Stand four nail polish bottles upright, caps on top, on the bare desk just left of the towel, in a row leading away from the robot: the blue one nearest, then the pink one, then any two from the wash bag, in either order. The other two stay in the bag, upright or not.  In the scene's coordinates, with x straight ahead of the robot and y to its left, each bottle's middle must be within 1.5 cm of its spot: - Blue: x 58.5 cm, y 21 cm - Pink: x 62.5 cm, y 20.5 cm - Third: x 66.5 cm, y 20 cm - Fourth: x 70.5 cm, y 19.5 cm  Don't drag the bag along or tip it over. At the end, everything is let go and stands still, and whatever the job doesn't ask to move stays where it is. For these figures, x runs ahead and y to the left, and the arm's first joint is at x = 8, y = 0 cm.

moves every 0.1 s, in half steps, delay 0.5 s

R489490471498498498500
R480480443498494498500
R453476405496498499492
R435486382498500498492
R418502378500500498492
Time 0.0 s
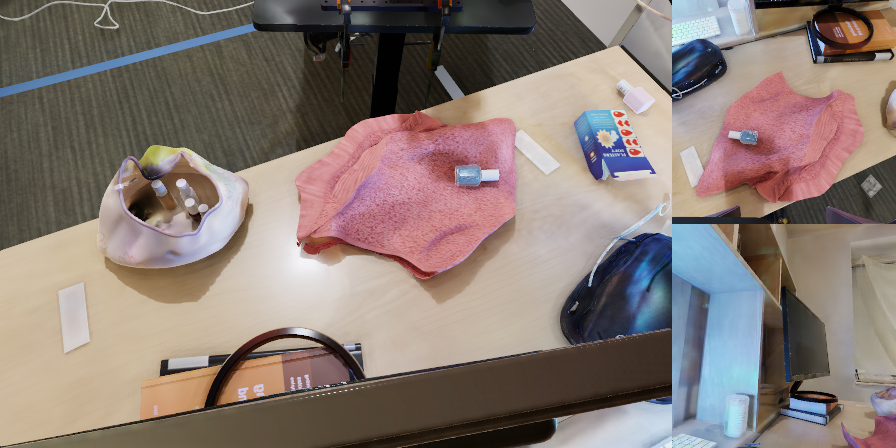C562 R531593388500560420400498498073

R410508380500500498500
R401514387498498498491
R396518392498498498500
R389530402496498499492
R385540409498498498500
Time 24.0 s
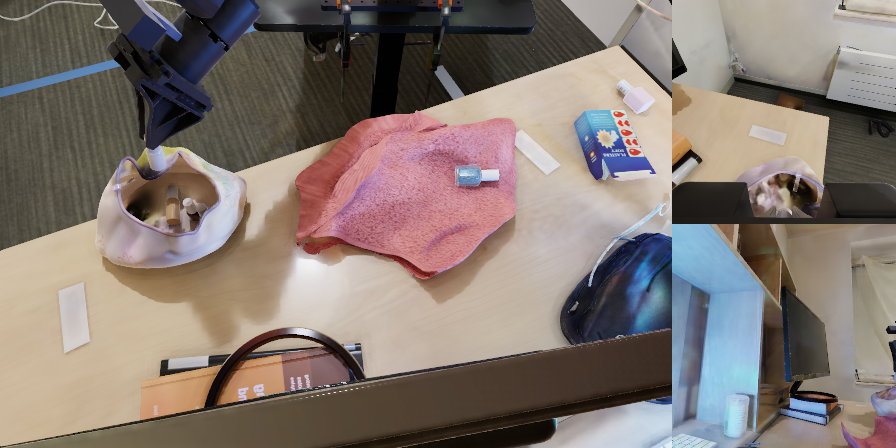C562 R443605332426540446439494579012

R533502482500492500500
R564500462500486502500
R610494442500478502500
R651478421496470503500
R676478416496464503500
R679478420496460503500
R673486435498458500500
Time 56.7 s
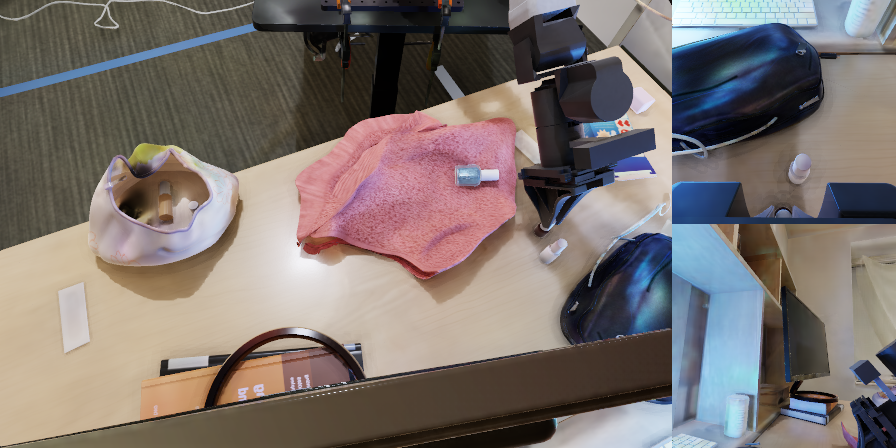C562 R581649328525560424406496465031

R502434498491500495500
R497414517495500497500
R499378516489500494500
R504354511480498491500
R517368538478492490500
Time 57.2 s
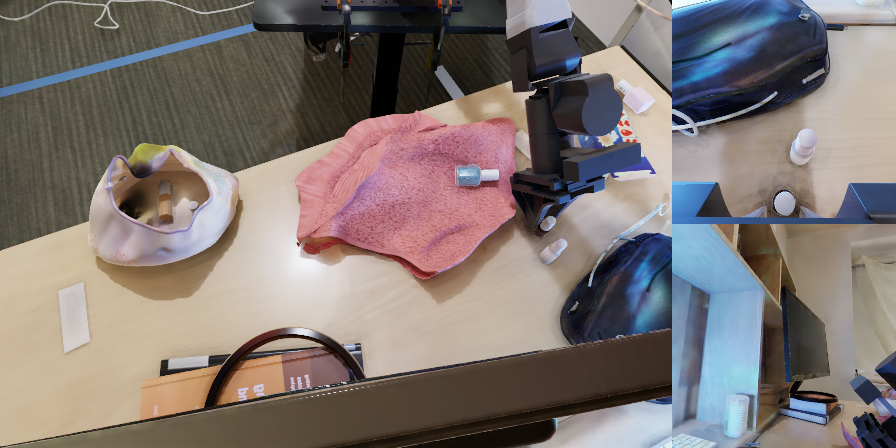C562 R580653329525563426406496465028

R529396570478486490500
R536442622482480491507
R538470648484476491507
R542490661484472489508
R546490656481470487500
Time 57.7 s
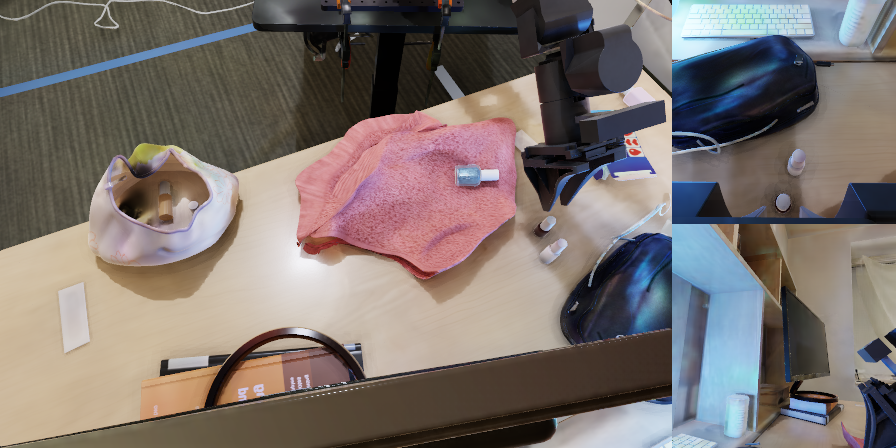C562 R580632331527554420406496465028

R557490642477468486500
R568492634477466484500
R583496624479464483500
R588500623481464483500
R588504619483462485500
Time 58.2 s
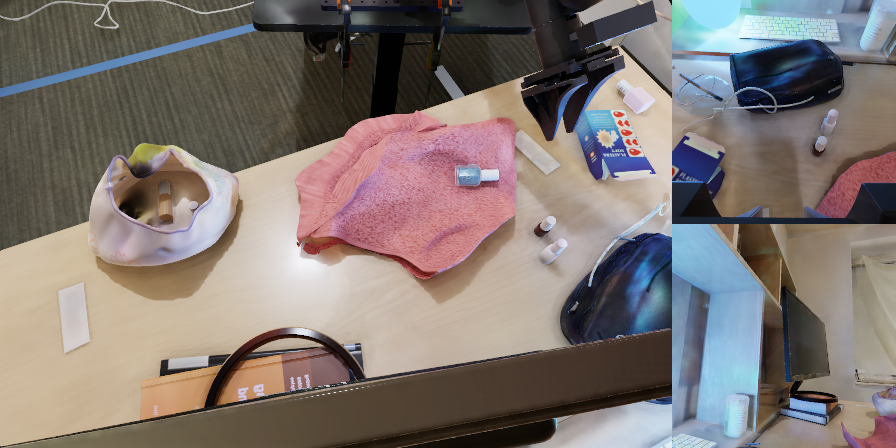C562 R585631363539550422412496454036

R582504620487464484500
R563504607489468486500
R551502595492472487500
R535498571494480489500
R526498554497484492500
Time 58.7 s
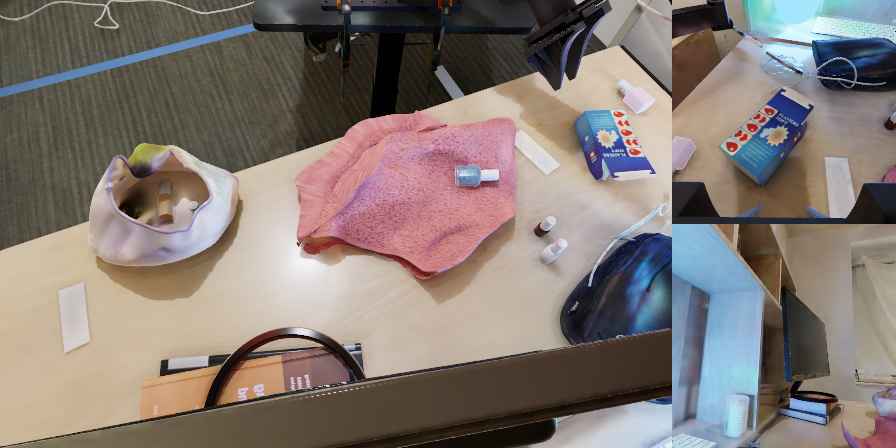C562 R598636393559542431426496433036

R515492530499492492500
R510490510499496494500
R506490501499500494500
R504490499
R504492499
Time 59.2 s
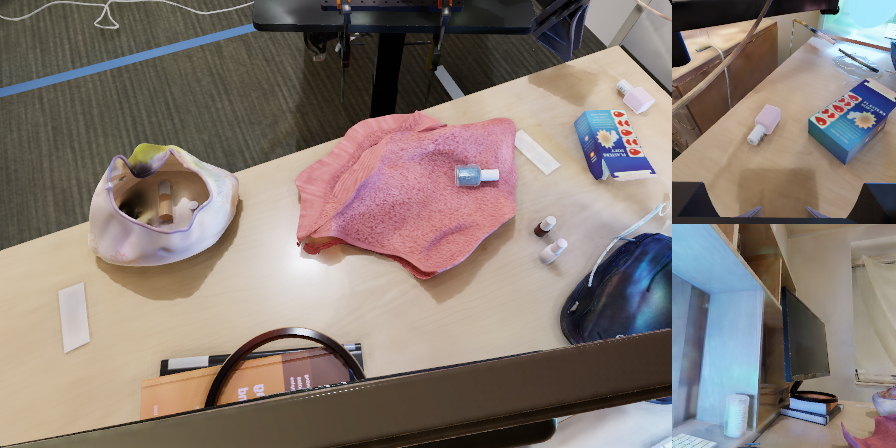C562 R607640413573538444441496420036

R502494502
R502496502
hold
hold
hold
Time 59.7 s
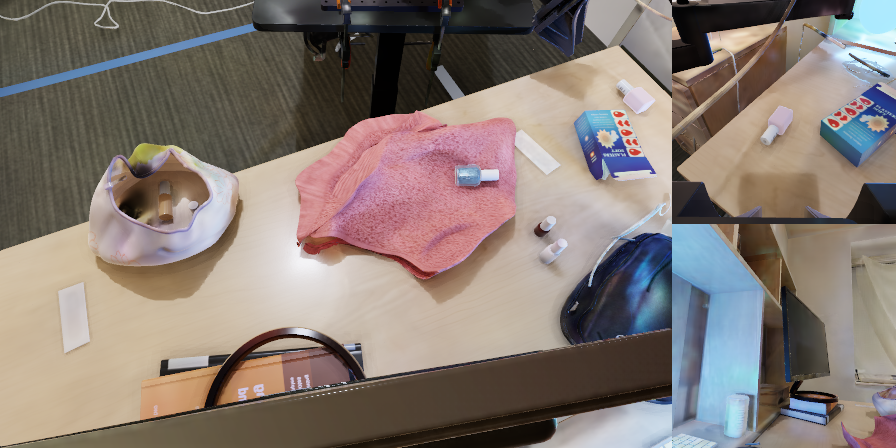C562 R608640415575536444442496419036

hold
R516496497519508482500
R529490491536518463500
R537496477547526455496
R541506466551530455500
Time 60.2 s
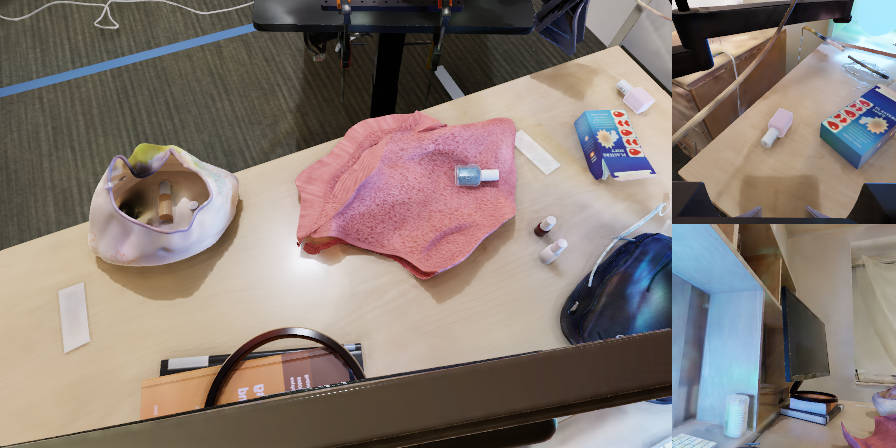C562 R608639415575536444441497419036

R543512458548530459493
R547510455542528462500
R556508458533522468500
R562512461528520475500
R567514466521514480500
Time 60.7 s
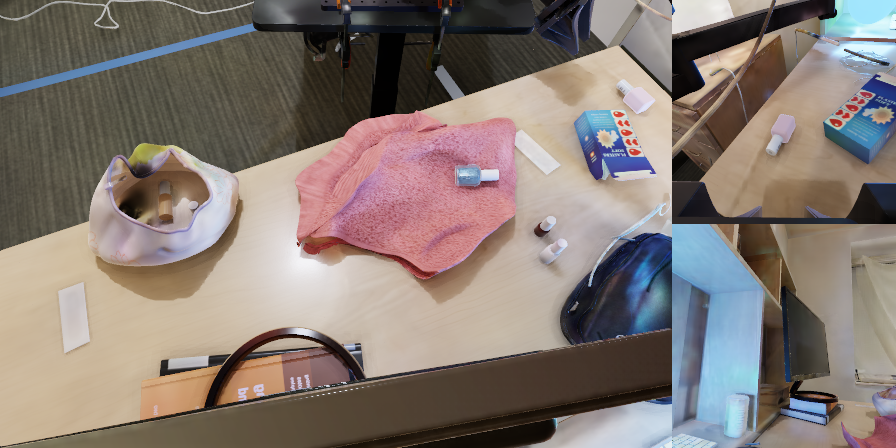C562 R611640414574534442434521428029

R568518472518512485500
R561518479512508490500
R556518482509506492500
R534514484503504495500
R520510484
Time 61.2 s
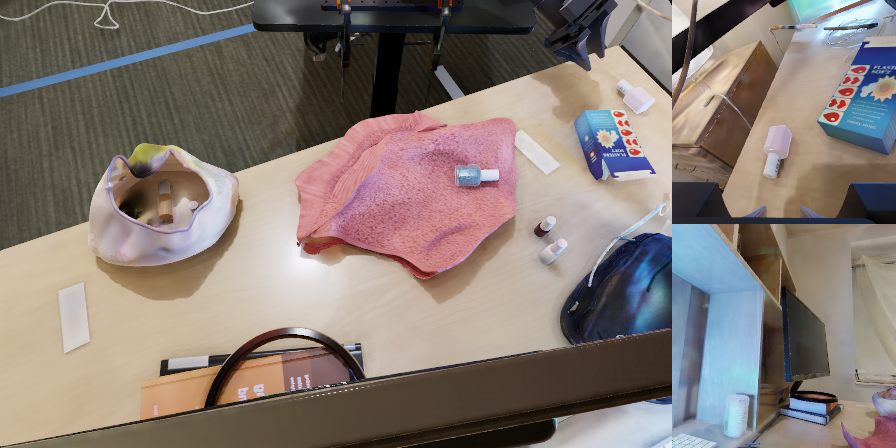C562 R620644408572535439431547445028

R508508486
R508508486
R506510487
R506510487
R504508489
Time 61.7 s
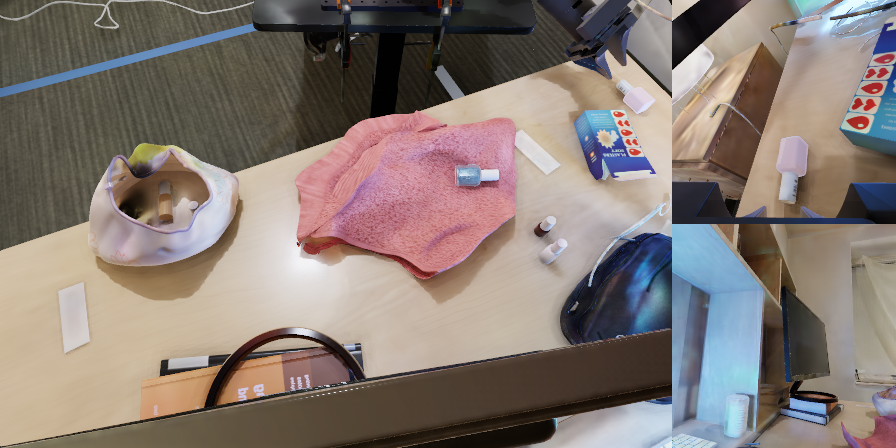C562 R629646407573534440433553449028

R503504493
R501500496
hold
hold
hold
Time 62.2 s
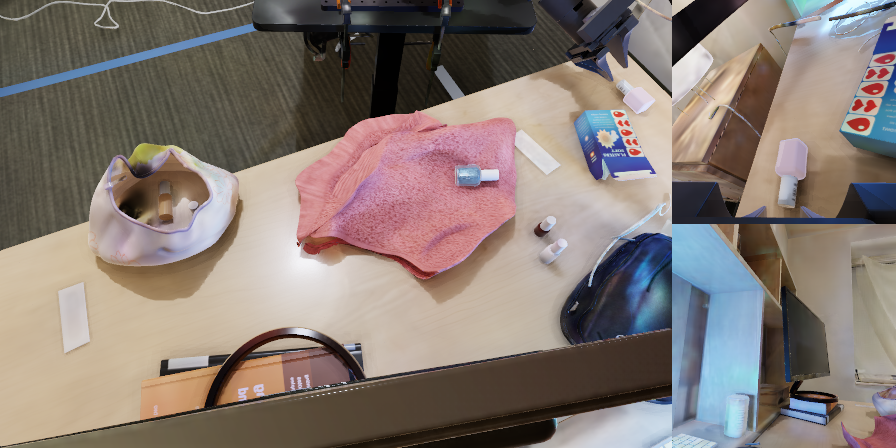C562 R629647406572534440432553449028

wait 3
R511508492
R522514484
R527520481
R524520484
R517520491
R513520496
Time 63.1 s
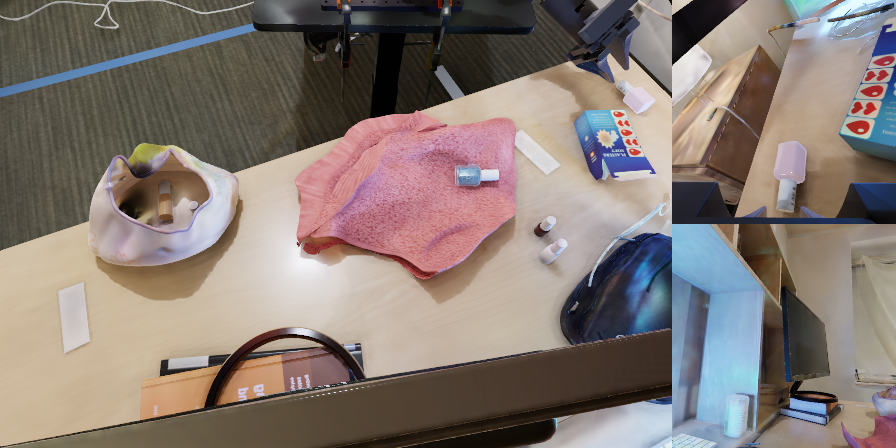C562 R630647405572534439432553449028

R508512501
R506506501
R503506506
R501506506
R501506506
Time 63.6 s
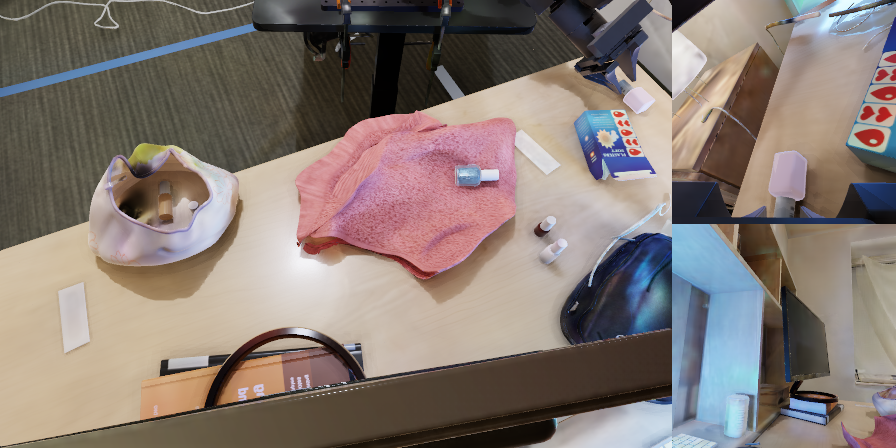C562 R634651401571534439432553450028

R501506506
R501506506
R501504506
R499506504
R499506504
R499504504
R499504504
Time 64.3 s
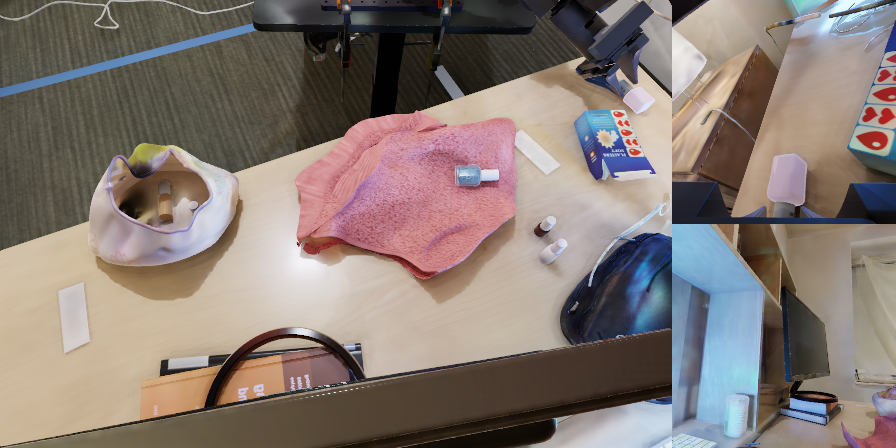C562 R635652401571533438432553449028

R499504504
R499504504
R498504502
R498504502
R498504502
R498504502
R498504502
R498504502
R498504502
R498504502
R498504502
R498504502
R498504502
R498504502502500502480
R498504502502500502480
R498500500500500500490
R497500496500500500494
R497500496500500500494
R497500496500500500494
R480488501500498502490
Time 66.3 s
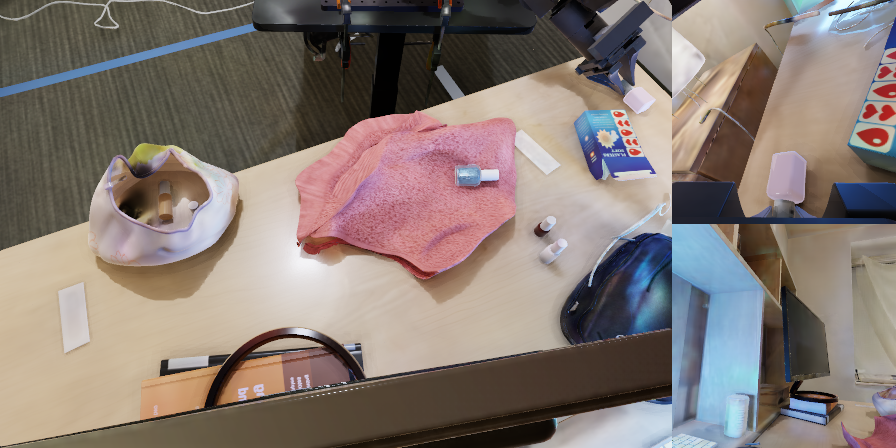C562 R635652401571534439431553450015

R460476505503496506490
R419484524507492519490
R382488533507492531490
R362482526502488546490
R361476520496484558490
R378458499487480565490
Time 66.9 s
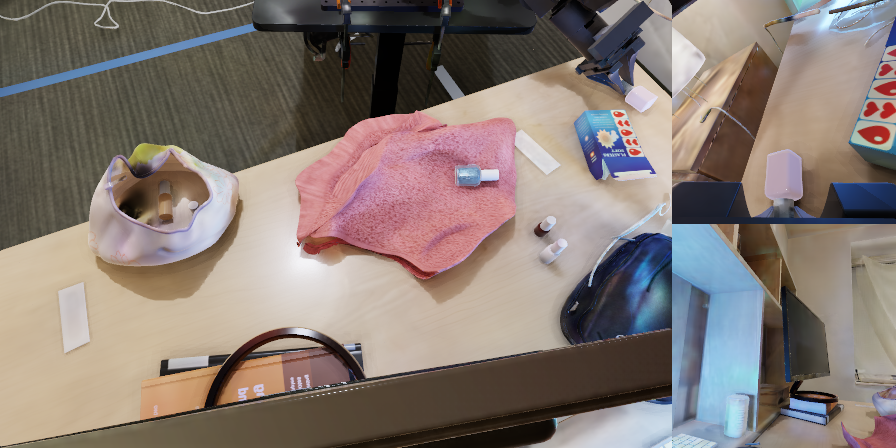C562 R634652402571535440432553450015

R392444486481476568490
R420432469477476565490
R441418453472478558490
R461420450473484541490
R474426454475488529490
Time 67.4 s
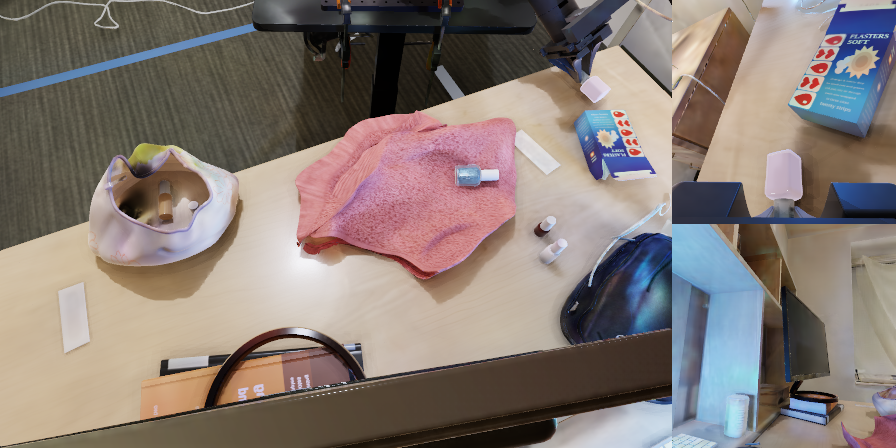C562 R610649407561557445422535449014

R482442465480494516490
R489452471483498507490
R497456472484500501490
R503452469483500497490
R509450468481502493490
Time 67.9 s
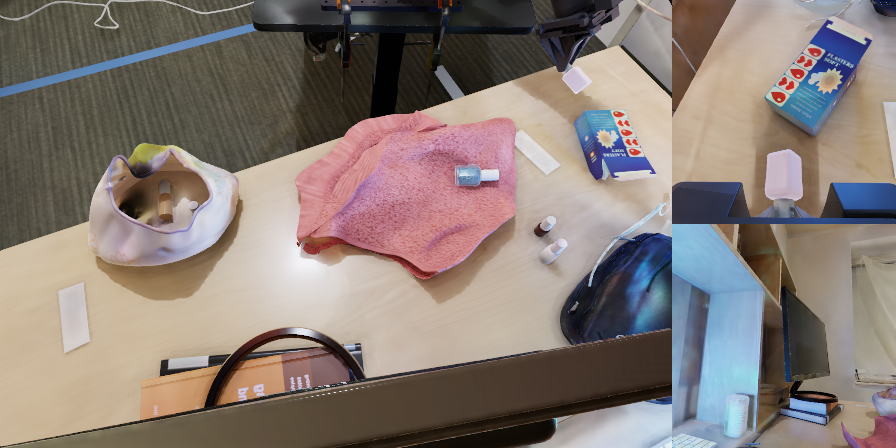C562 R601640403548571448423505436014

R512446465480502491490
R513450467482502489490
R512458474486502490490
R509474482490500492490
R507492493495500497490
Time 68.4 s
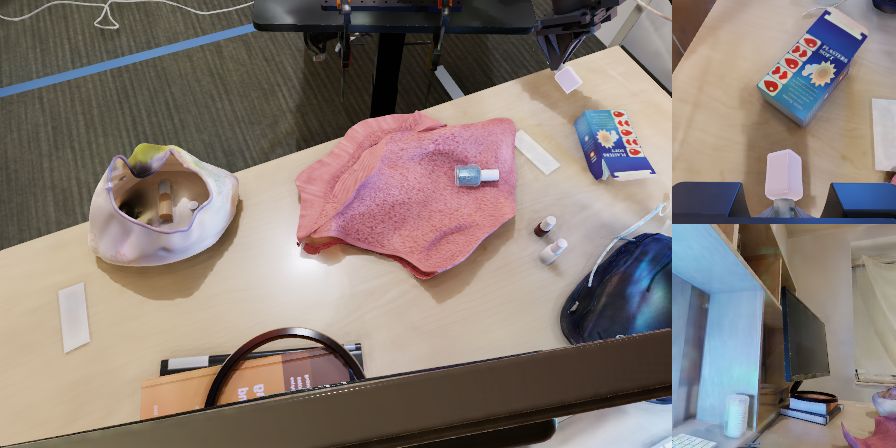C562 R598640403544574449425499434014

hold
R500506502
R501508504
R501508504
R501508504
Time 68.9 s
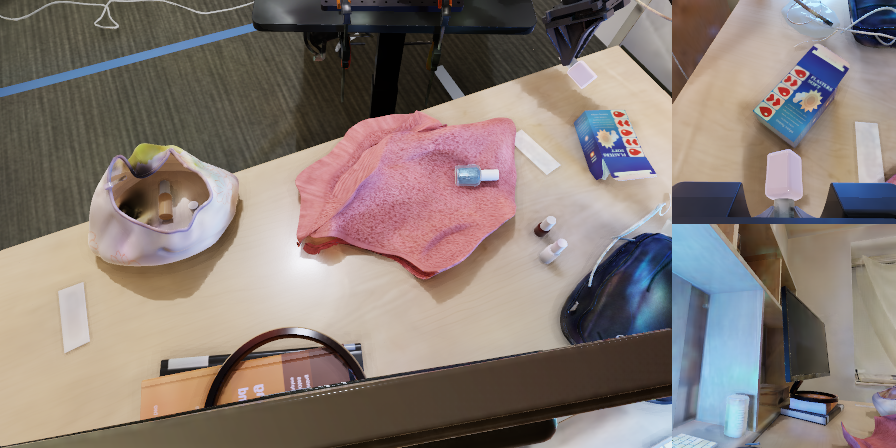C562 R600633399546568443424497435014

R499508504
R499508504
R499506504
R498506502
R498508502
R498506502
R499506504
R498506502
R498506502
R498506502
R467510487494480538490
R434514471489460575490
R430494439483444598490
R434466414478436605490
R440448399480430607490
R437444397484426608490
R438452401495424611490
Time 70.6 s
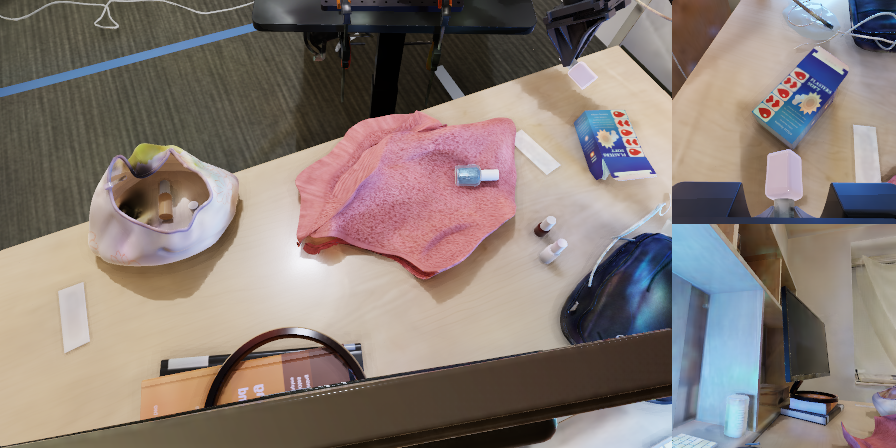C562 R598634397542572445430488430014

R437460405501424611490
R440472411509424608490
R443478419514424605490
R446488422520424602490
R448496422526424601490
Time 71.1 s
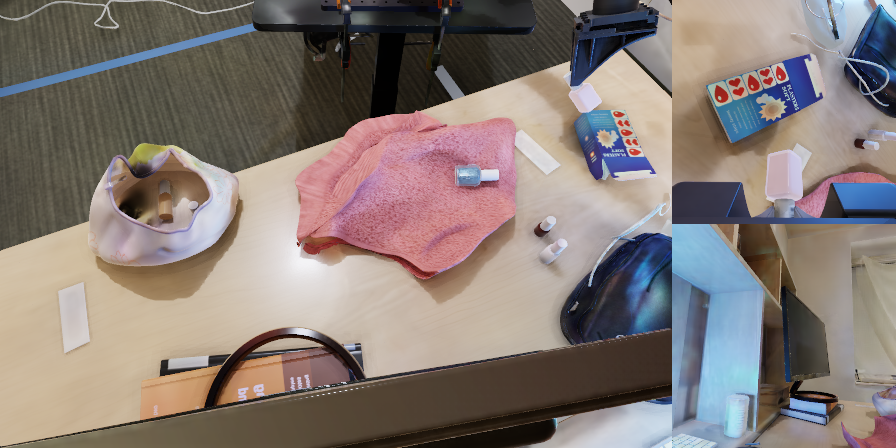C562 R594626376520582446481449416014

R454508421526430593490
R460516420527434585490
R467534427522448567490
R474546431518460554490
R479560451513474538490
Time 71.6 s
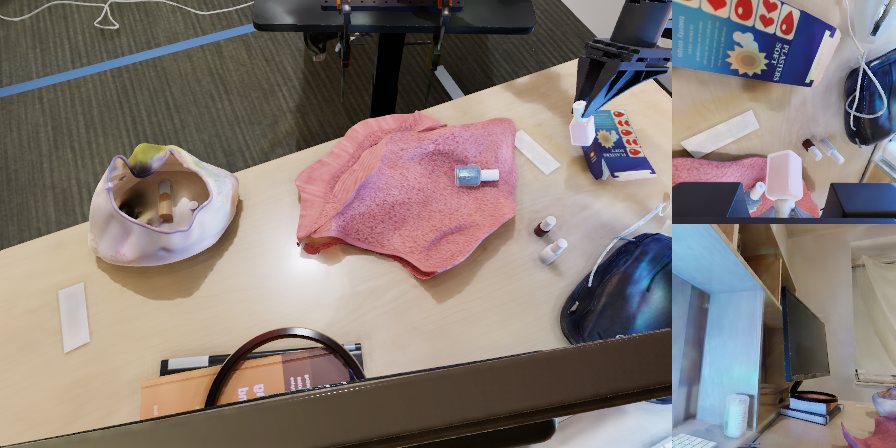C562 R589623357494588453547460421014

R482570465511484527490
R486562480507492517490
R493546481502496510490
R497532484499498506490
R500522490499498506490
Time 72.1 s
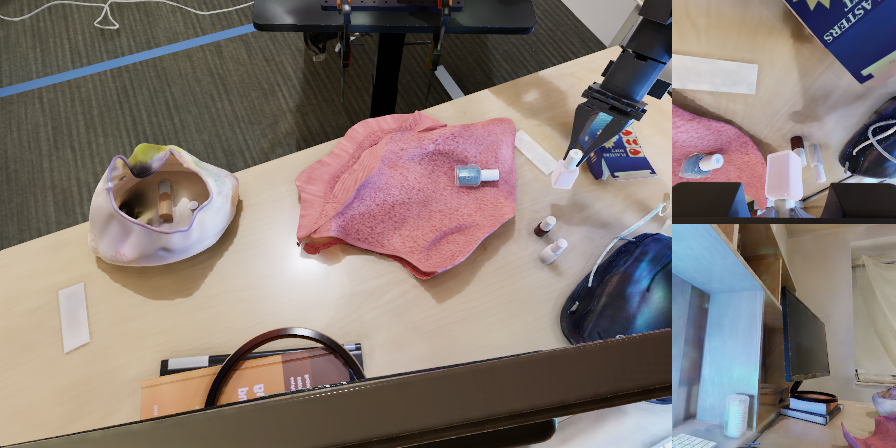C562 R586632341476588458577491437014

R499512492
R499512494
R499512496
R500512498
R498512498
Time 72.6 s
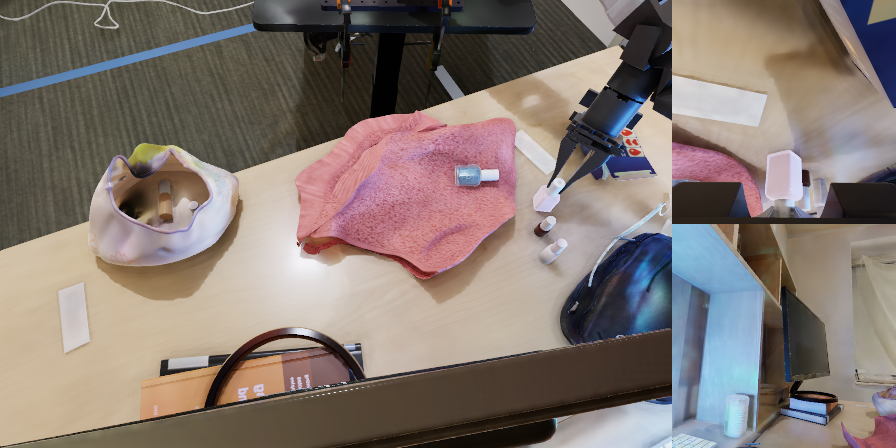C562 R585642340472588461580499440014

R498512500
R498512500
R498512502
R498512502
R499512504
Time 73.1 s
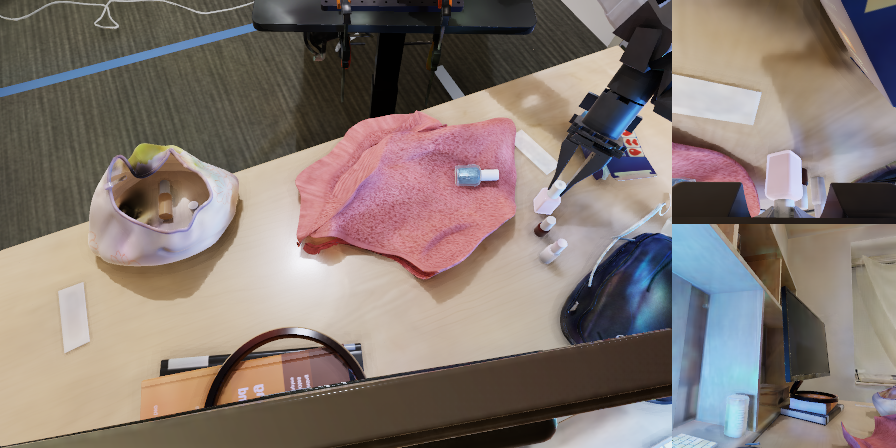C562 R585642339472587460580499440014

R499512504
R499510504
R499510504
R499510506
R499510506
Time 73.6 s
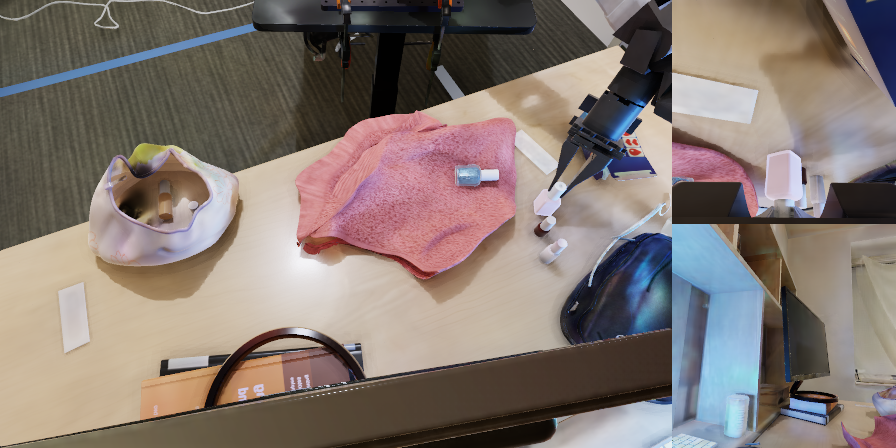C562 R585642338471586459580499440014

R499510504
R499510504
R499510504
R499510504
R499508504
R497508505
R497508505
R497508505
R497508505
R497508505502500502523
R497508505502502500523
R497508505502502500521
hold
R506494497
R505484493493500497500
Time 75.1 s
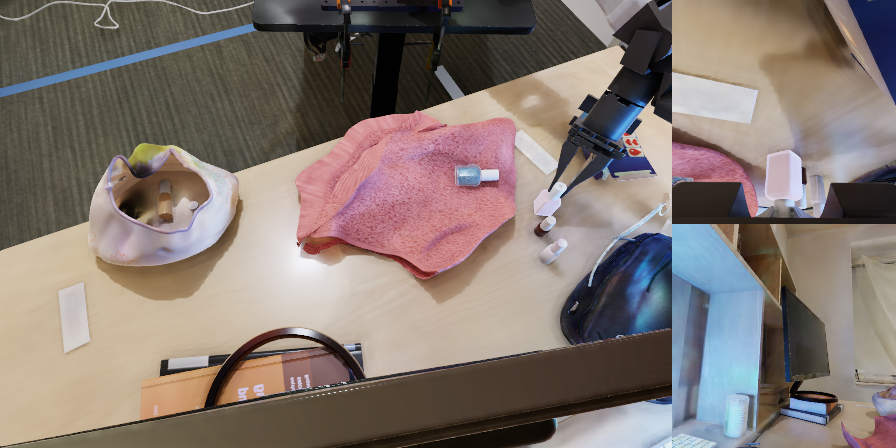C562 R585643338471586459580499440015

R504468489489502498500
R504460487487502498500
R501436506494502501500
R499414527501502508500
R507396527498506502500
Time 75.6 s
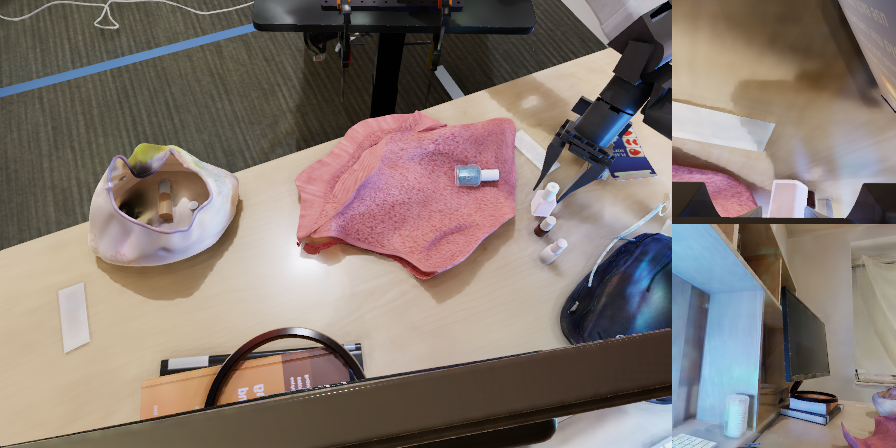C562 R585649341470589465581504441036

R518386523493506495500
R518408521488518480500
R511444527491530469500
R477484532499550458500
R455500534503566447500
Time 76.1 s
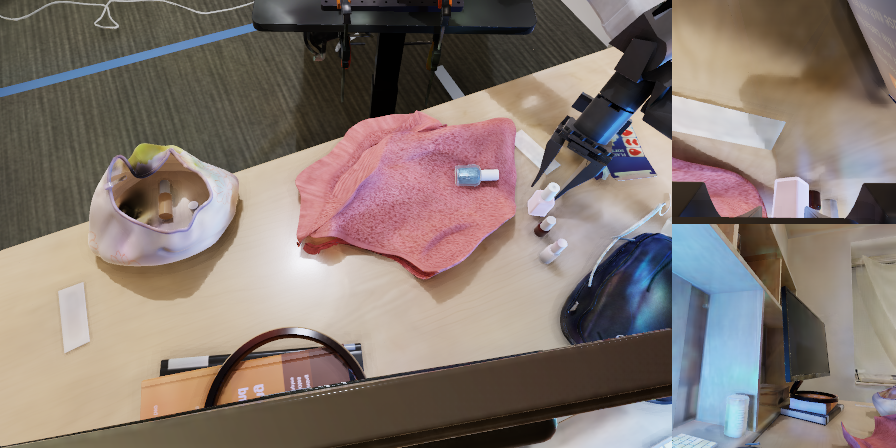C562 R584643342469589467579505439036

R431504534506578442500
R418492529506586440500
R422482520502584443500
R434480520501580449500
R449482523501566457500
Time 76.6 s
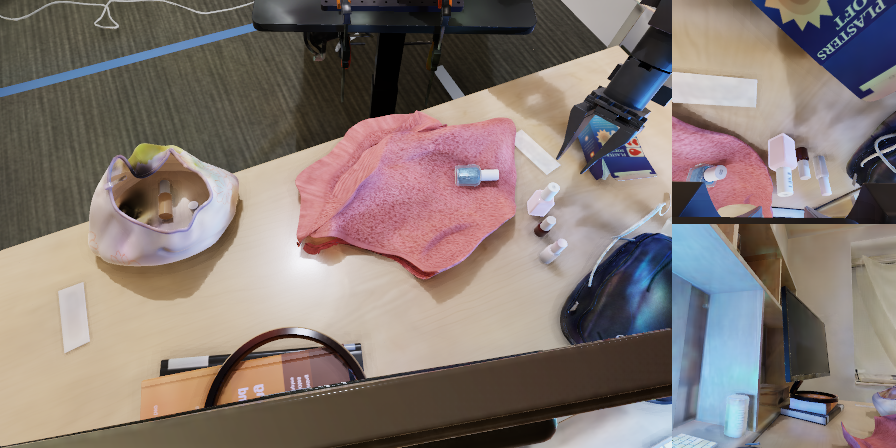C562 R586634346478592467566489426036

R461484523502556465500
R473482519501540473500
R483474507497530480500
R491470506496518487500
R496468503494510491500
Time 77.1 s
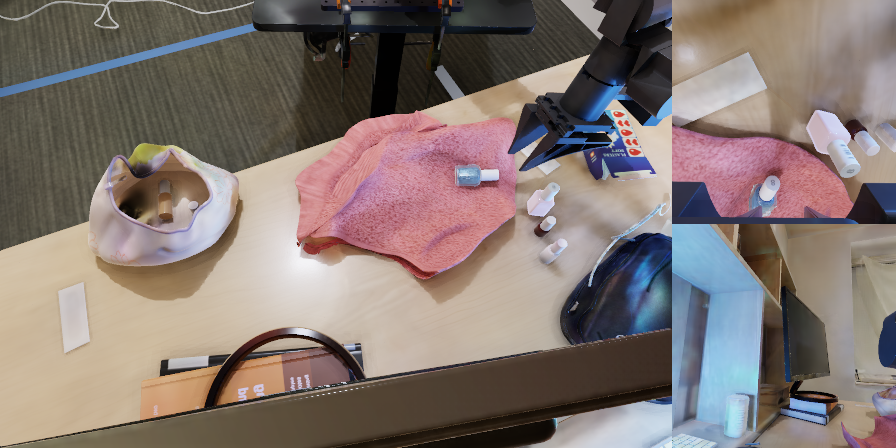C562 R568637349492598480515481403036

R500466500493504493500
R502466498493502495500
R501466496493500495500
R501466496493500495500
R501468494493500497500
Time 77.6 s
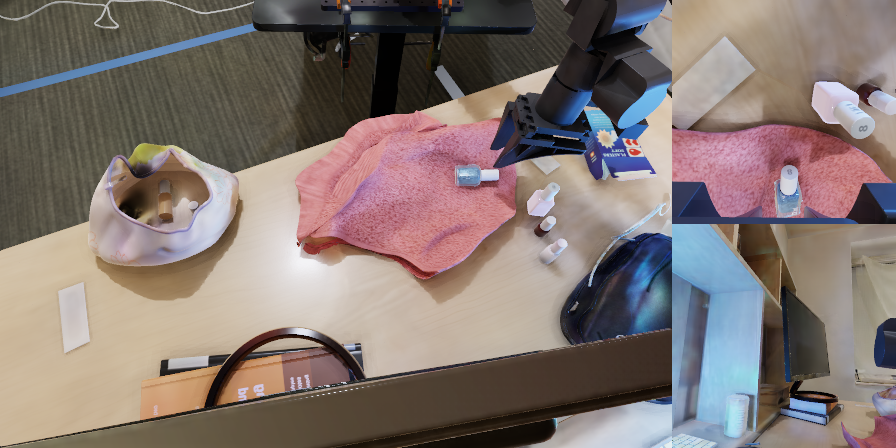C562 R563639352497599485494484401036

R499474496493500497500
R497486496
R498498498
R498508500
R498514500
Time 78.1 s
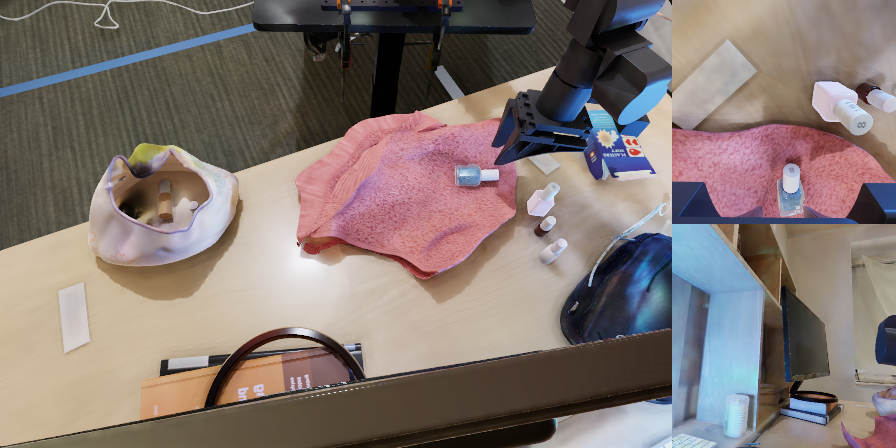C562 R563636352499599483494483402036

R500514502
R500512502
R500510502
R500506500
R500506500
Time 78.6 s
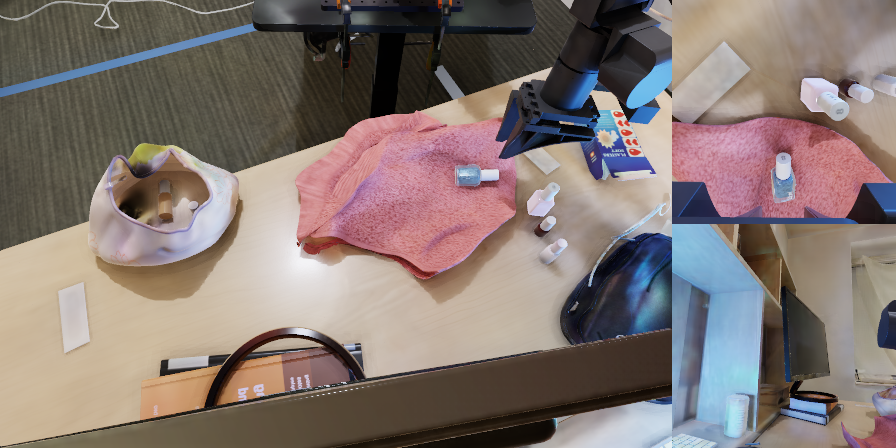C562 R563633351500598480493480402036

R500506500
R500506500
R500506500
R500504500
R500504500
R500504500
R500504500
R500504500
R505526485497500496500
R513548469491500493500
R509570470495500495500
R502584479
R496574489502500498500
R493562497504500499500
R497538494
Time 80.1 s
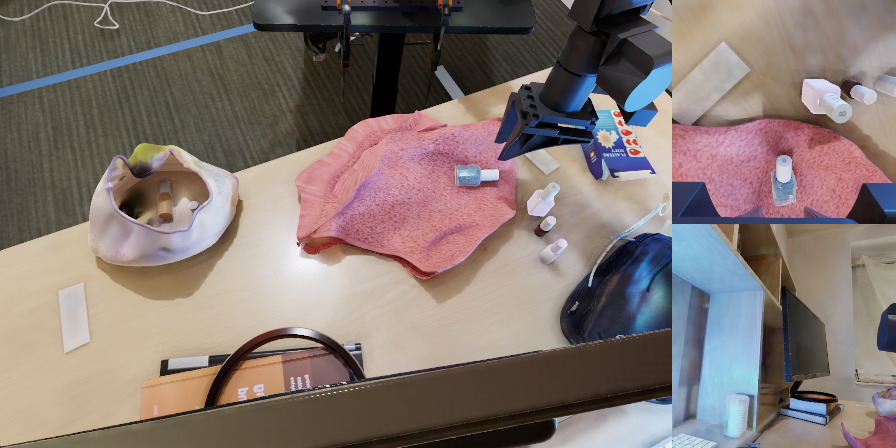C562 R563635350501598479493479402036

R501522494
R501512496
R500510498
R500510500
R500510500
